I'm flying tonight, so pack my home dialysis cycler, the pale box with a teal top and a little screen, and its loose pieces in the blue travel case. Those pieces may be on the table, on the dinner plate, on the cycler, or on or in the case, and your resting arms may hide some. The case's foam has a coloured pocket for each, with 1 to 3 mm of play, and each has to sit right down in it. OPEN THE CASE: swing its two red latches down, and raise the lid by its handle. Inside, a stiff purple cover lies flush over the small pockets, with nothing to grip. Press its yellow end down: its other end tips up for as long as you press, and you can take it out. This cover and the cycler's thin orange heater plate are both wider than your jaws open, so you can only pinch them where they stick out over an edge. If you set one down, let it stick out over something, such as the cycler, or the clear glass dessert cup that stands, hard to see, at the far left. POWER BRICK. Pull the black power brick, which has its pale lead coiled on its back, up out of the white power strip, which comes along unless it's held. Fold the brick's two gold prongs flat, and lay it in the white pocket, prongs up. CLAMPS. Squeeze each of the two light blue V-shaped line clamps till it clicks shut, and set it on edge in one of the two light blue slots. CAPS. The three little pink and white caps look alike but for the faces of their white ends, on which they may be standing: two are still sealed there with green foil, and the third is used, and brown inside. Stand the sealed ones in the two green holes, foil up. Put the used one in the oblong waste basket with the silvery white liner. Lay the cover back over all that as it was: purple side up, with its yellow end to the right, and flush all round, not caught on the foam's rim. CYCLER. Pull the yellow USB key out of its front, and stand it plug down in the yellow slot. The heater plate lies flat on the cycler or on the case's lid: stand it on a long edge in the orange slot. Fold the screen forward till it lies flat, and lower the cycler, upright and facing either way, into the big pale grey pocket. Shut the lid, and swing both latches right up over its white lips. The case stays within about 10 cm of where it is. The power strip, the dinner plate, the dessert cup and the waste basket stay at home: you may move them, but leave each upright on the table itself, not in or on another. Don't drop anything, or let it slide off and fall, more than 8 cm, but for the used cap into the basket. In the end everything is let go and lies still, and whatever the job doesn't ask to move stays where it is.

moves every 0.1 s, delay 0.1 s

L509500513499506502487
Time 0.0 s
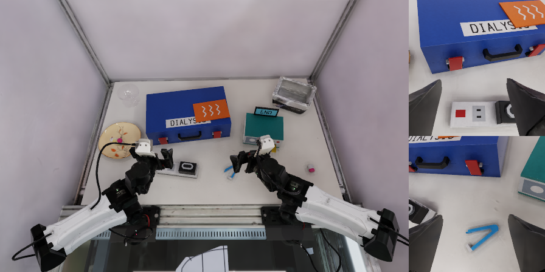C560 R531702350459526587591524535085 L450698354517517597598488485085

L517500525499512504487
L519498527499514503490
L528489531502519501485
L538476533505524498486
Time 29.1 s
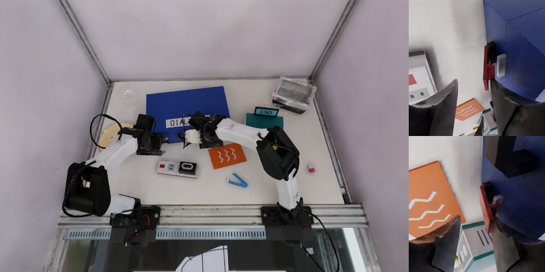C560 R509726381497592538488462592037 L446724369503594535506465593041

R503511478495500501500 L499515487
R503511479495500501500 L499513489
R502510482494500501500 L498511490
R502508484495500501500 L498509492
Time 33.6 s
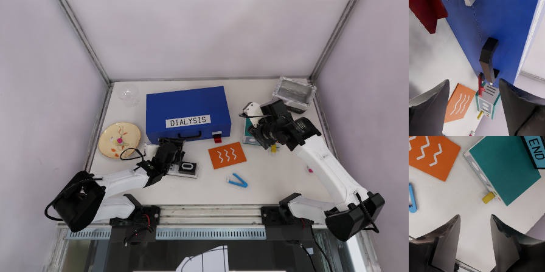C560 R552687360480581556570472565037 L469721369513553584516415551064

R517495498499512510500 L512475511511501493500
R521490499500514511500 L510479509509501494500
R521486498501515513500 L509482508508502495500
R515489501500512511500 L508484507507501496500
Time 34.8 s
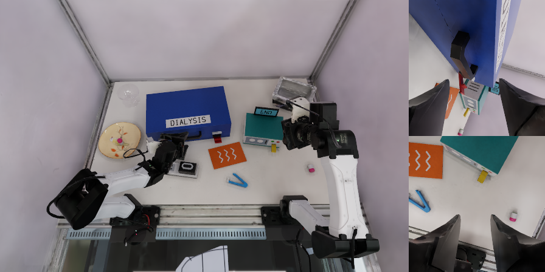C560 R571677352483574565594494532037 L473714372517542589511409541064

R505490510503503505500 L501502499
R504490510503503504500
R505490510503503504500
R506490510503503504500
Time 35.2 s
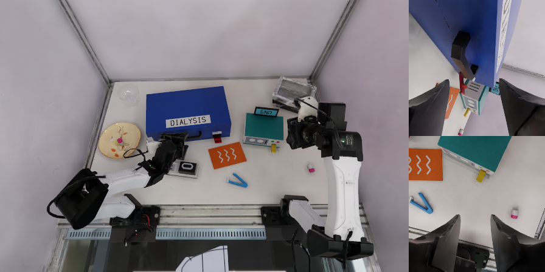C560 R574675351483573566596497527037 L473714372517542589511409541064

R505491511503502504500
R503492511503501503500
R500494512503499502500
R500495513
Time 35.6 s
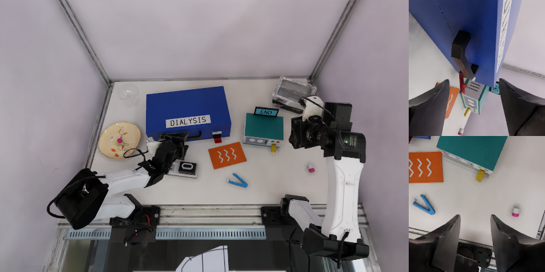C560 R575674351484572567597500524037 L473714372518542589511409541064

R500495513
R501495513
R501495512503499499500
R501495511503499499500
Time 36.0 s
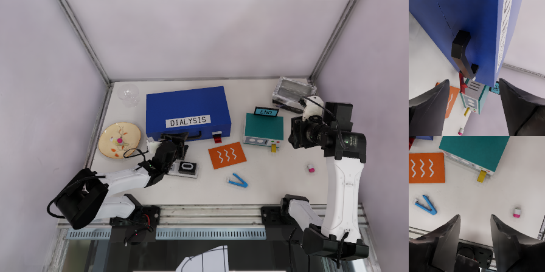C560 R575673351482572568597501524037 L473714372518542589511409541064

R501497509
R501499506
R500499502
hold
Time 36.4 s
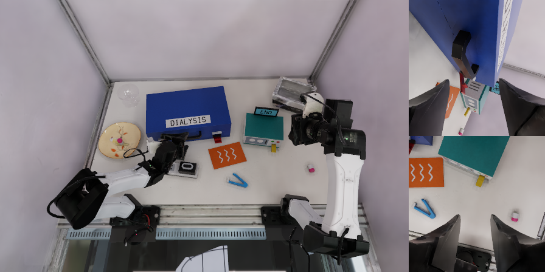C560 R575672354482571568597501524037 L473714372518542589511409541064

hold
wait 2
L499502505500499499500
L499506510
L500508513500499499494
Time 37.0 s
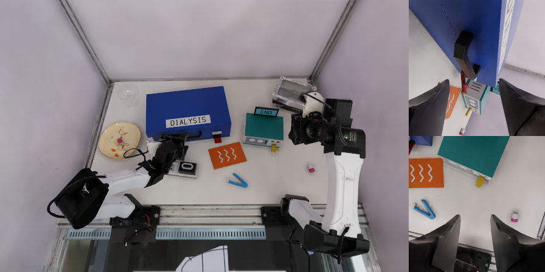C560 R575672354482571568597501524037 L473716372517544588512410542064

L502503517502499498494
L503497519504500496491
L505493521506500496494
L506487518507500495500
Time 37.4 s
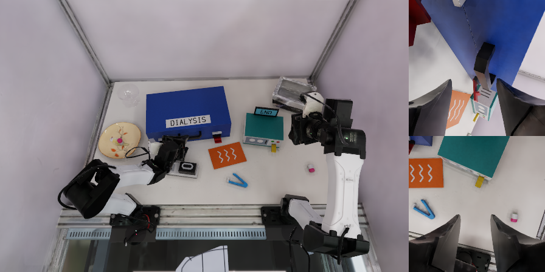C560 R575672354482571569597500525037 L472723374516549586514413547055

L507485518507501495490
L507485518507501496490
L506487519506500496493
L505489515505500497500
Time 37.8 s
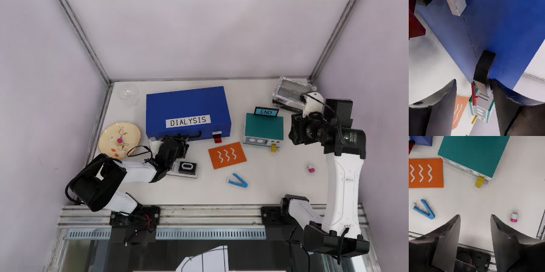C560 R575672354482571569597500525037 L473724377517547587512412546044

L505490513505500497490
L504490514505500498490
L504493515505500498492
L503496513503500499500
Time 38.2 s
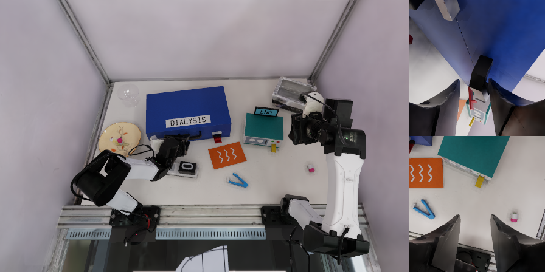C560 R575672354482571569597500525037 L474724379517545587511411544035

L503495510503501499500
L502494508
L502493506
L502493506
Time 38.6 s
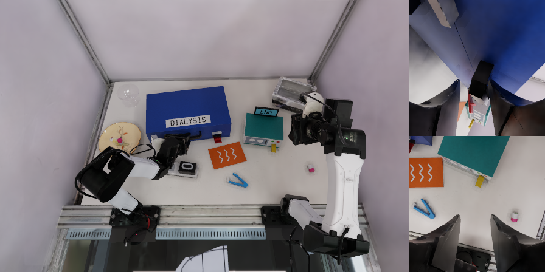C560 R575672354482571568597500525037 L474724381517545588510411544034

L501493506
L501493506
L501493506
L502493505
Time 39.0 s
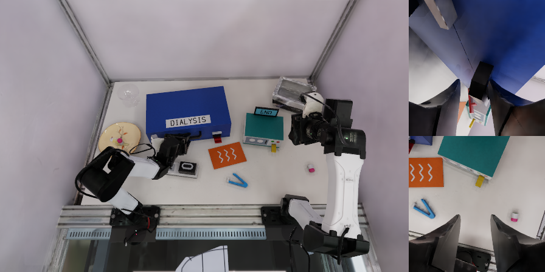C560 R575672354482571568597500525037 L474725381518545588511411544034

L502493504
L501494503
L501494503
L501494503
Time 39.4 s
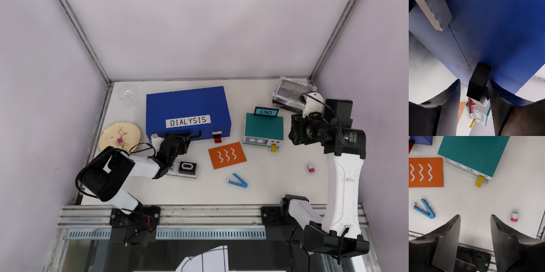C560 R575672354482571568597500525037 L474724382518545588512411543033

L501494503
L501494503
L501494503
L501495503
L501495503
L501495503
L501495503
L501495502
L501495502
L500495502
L501495502
L501495502
L500496502
L500496502
L501496502
L500496502
L500496502
L500496502
L500496502501499499495
L500496502501499499495
L500497501501499499494
L499500500500499500494
L499500499500499500494
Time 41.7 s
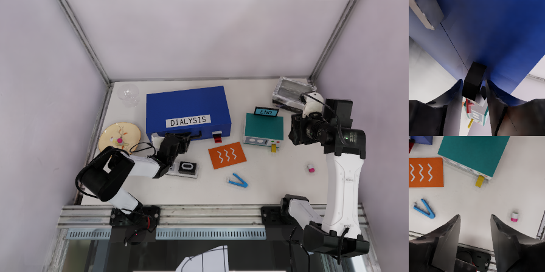C560 R575672354482571568597500525037 L475723382519543588511410542026

L499501499500499500494
L499502499500500501494
L499502499500500501494
L499502499500500501495
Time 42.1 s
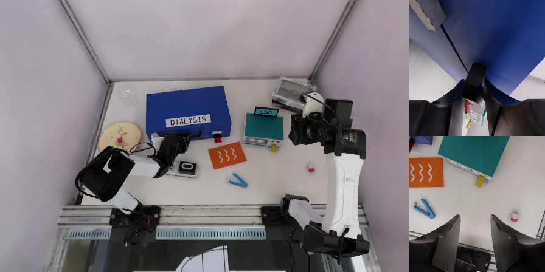C560 R575672354482571568597500525037 L475723382518543588510410542022

L499502498500500501495
L499502498500500501507
L499502499
L499502498
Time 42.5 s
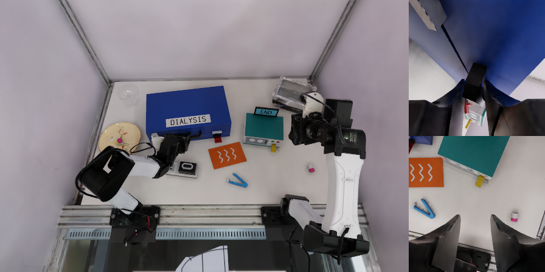C560 R575672354482571568597500525037 L475723383518543588509410542021

L499502498
L499502498
L499502498
L499503498
L499503498
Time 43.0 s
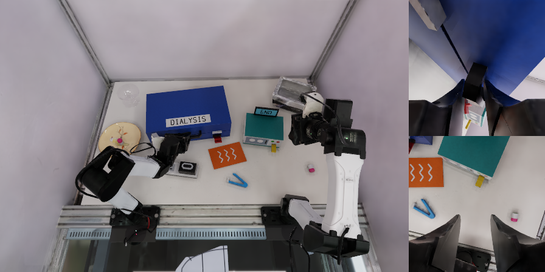C560 R575672354482571568597500525037 L475723383518543589509410542021

L499503499
L499503498
L499503498
L499503499
L499503499
L499504498
L499504498
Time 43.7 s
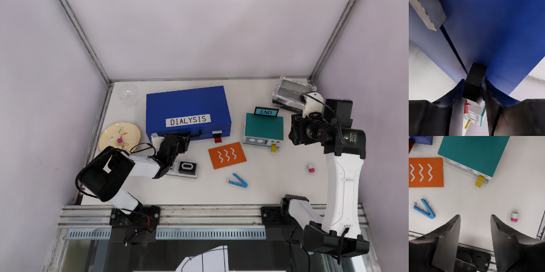C560 R575672354482571568597500525037 L475722383518542589509409541021

L499494500
L499484501498501502500
L498469505497501502500
L498457509496501502500
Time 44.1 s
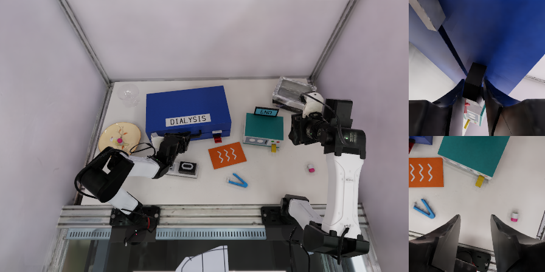C560 R575672354482571568597500525037 L475721383518541589509409540021

L498451514495500502500
L498450518495500502500
L497452521494499501500
L497453522494499501500
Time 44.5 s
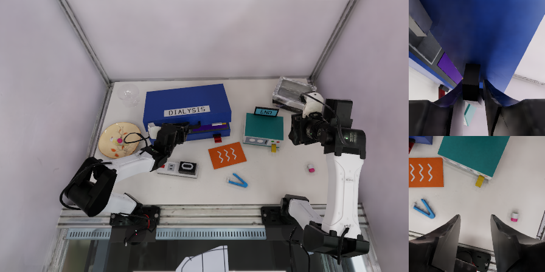C560 R575672354482571568597500525037 L474708386516541590510409540020

L496454524493498500500
L496457524493498500507
L495463526493498500500
L496468527493498501500
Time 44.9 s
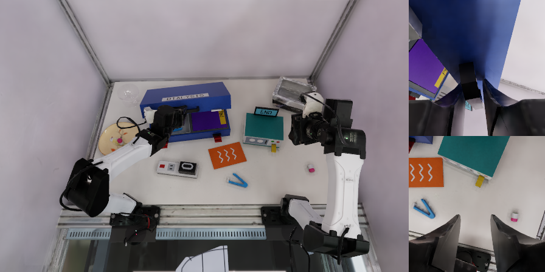C560 R575672354482571568597500525037 L473691396513541590508409540019

L495469531495497500500
L495469534496497500500
L494473536498497500500
L494476538498497501500
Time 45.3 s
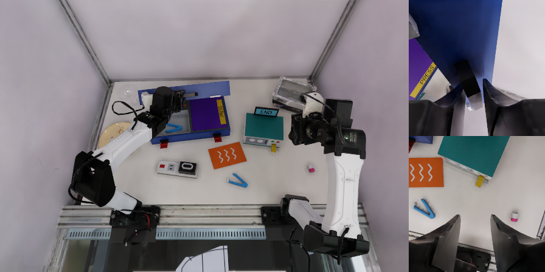C560 R575672354482571568597500525037 L471678408508541591505409541020

L494480538499497501500
L494482538498497501500
L495490527497499501500
L495493527497498501500
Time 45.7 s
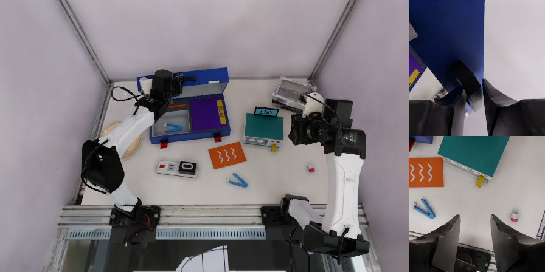C560 R575672354482571568597500525037 L470670422503537593502407537019

L494494529498498501500
L495495526497498501500
L494497530498498500507
L493498533498498500500
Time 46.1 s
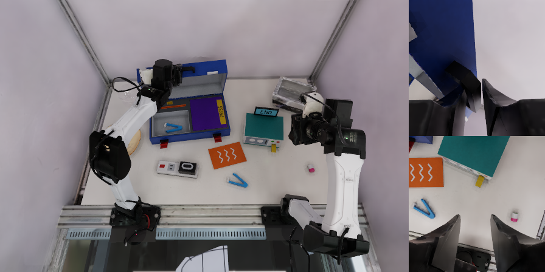C560 R575672354482571568597500525037 L469666432500534594502406534018

L494500527497498500500
L493502531498498500500
L493504533498497500507
L494505528497498500500
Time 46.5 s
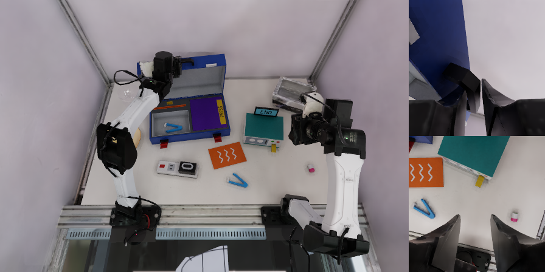C560 R575672354482571568597500525037 L468665441498531595500405531016

L493507532498497500500
L493509529497497500507
L494510527497497500500
L494511525497498500500
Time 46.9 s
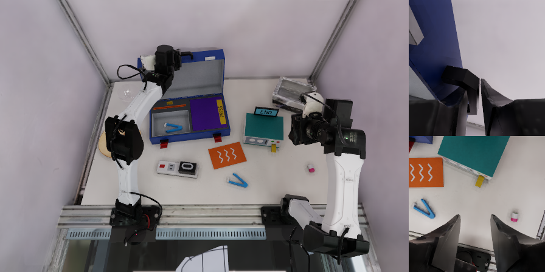C560 R575672354482571568597500525037 L467665454493527596499404527013

L494511519496499501507
L495512517496499501500
L496511512495499500500
L496511509495500500507
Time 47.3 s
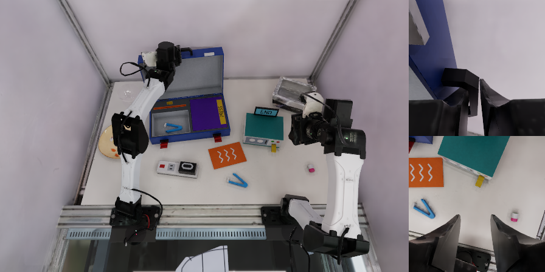C560 R575672354482571568597500525037 L466666461491525596499403525011

L496511507495500500500
L496511506495500500500
L496511506495500500500
L496511507495500500500
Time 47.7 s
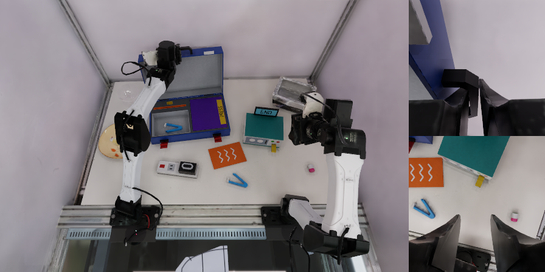C560 R575672354482571568597500525037 L465667464490524597498403524010

L496511507495500500500
L497511505494500500500
L497510502494501500500
L497509499494501500500
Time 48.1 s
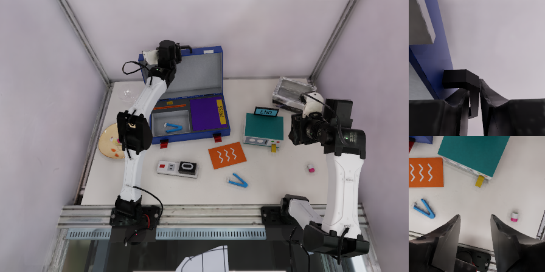C560 R575672354482571568597500525037 L465668467489523597498403523010

L497508497494501500500
L498508497494501500500
L498508497494501500500
L497508497494501500500
L497508497494501500500
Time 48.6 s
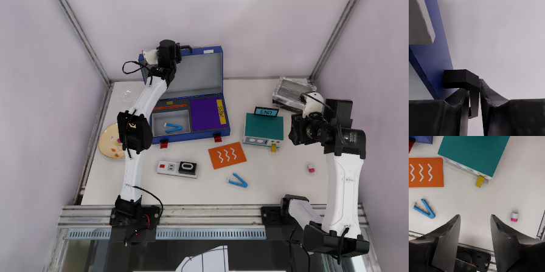C560 R575672354482571568597500525037 L465668467489524596498403524010

L498508498495501500500
L498508498496500500500
L498508499497500501500
L498508499
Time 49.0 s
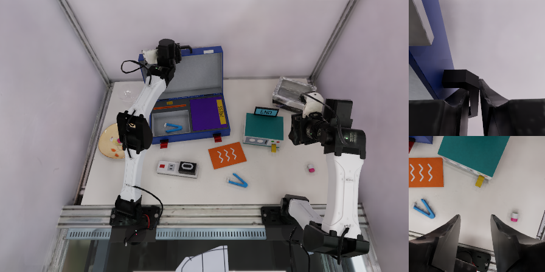C560 R575672354482571568597500525037 L465668467490526596498403526010

L498508499
L498508499
L498506500497500501514
L498505500497500501508
L499503500498500501513
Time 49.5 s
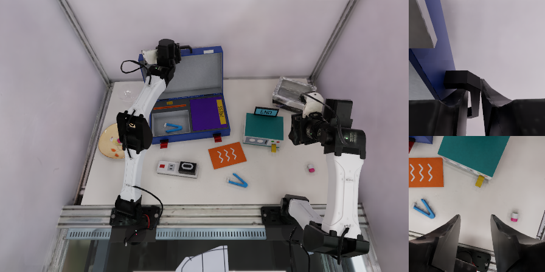C560 R575672354482571568597500525037 L464668467489527596498404527017

L504501501499500500506
L508500501500501500506
L510498501
L514499491
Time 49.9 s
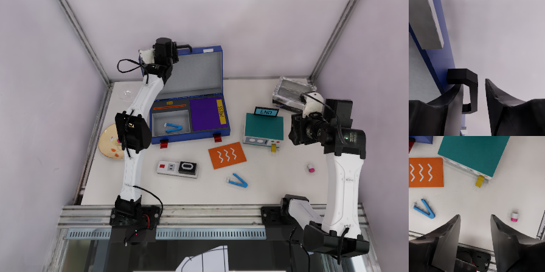C560 R575672354482571568597500525037 L461668466488529595498404529026

L517499481
L518495468500502500500
L517486457499502500500
L513497455493503500508
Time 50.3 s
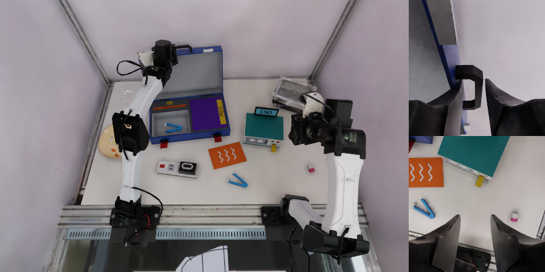C560 R575672354482571568597500525037 L460669462487531594498405531026

L510509457488503499508
L507513468488503498505
L506523469485503498507
L508530467481504497507
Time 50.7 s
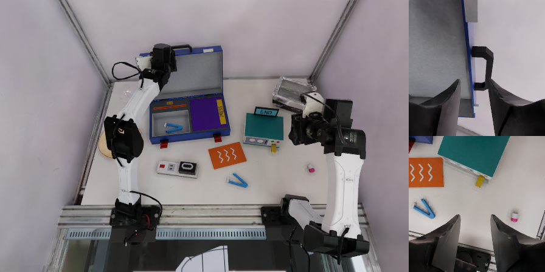C560 R575672354482571568597500525037 L460670451487540591499408540034

L508528469483504497505
L506527465481504496508
L503528463480504496507
L503523467483504496505
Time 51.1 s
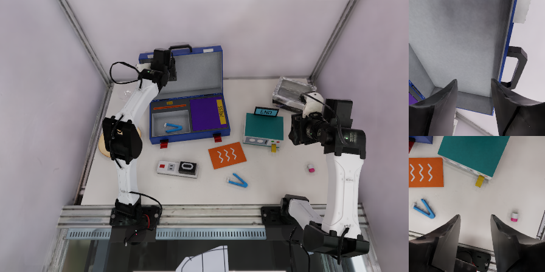C560 R575672354482571568597500525037 L460679444489556582499417556044

L502526464481504496507
L502530462480504496507
L504526466482504496505
L503528463480503496508
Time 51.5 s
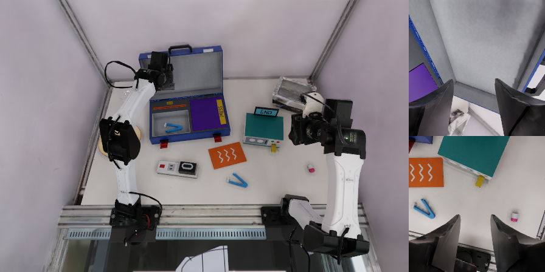C560 R575672354482571568597500525037 L457687436491570571499429570053

L503529462479503496508
L504525466482503496506
L503528464480503496505
L502532462478503496500
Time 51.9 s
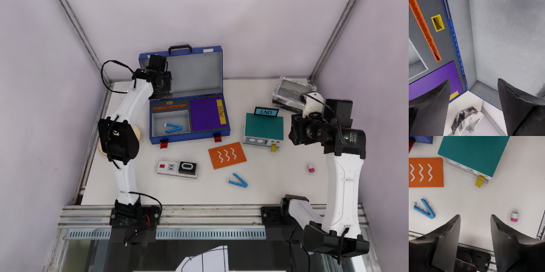C560 R575672354482571568597500525037 L455694428493582557499443582061

L503530465480503496500
L502535463478503497500
L503540461476503497500
L504539464478503498500
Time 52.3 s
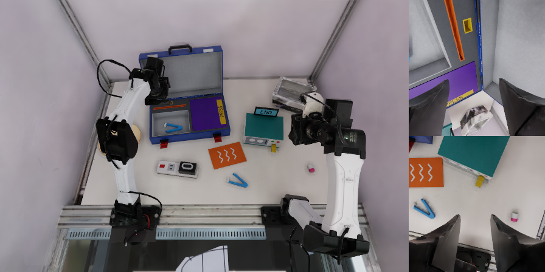C560 R575672354482571568597500525037 L452699420495590544499456590064

L503544463476504498500
L503546463476504498500
L503545463476504498500
L504537470480504498500
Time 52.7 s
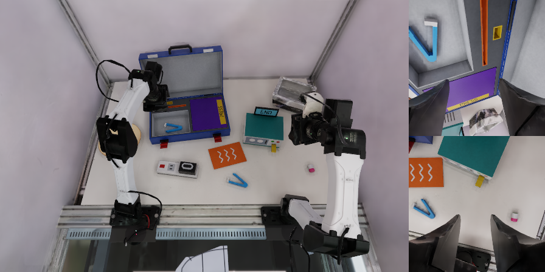C560 R575672354482571568597500525037 L451706413497596528498472596064

L505531472483504498500
L506528474484504499500
L505527475485504499500
L505527476485503499500
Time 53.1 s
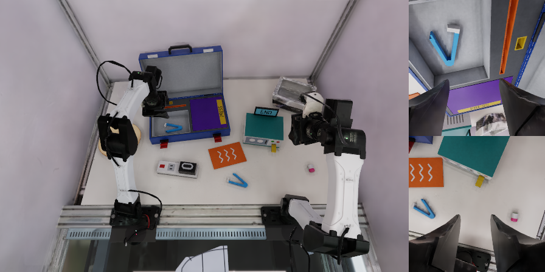C560 R575672354482571568597500525037 L450710409498598518499482598064

L505525478486503499500
L505524478487503499500
L505523478487503499500
L505523478488503499500
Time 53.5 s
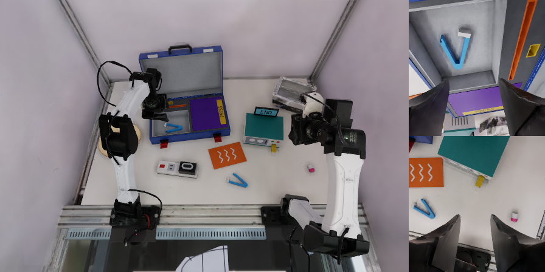C560 R575672354482571568597500525037 L449714406499599511499489599064

L505522479488503499500
L506521481489503499500
L507518483490503499500
L507516485491503499500
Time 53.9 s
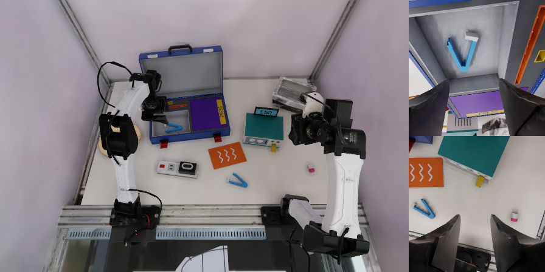C560 R575672354482571568597500525037 L448716404499600507500493600064

L507515486492503499500
L507514486493502499500
L507514487493502499500
L506513488493502500500
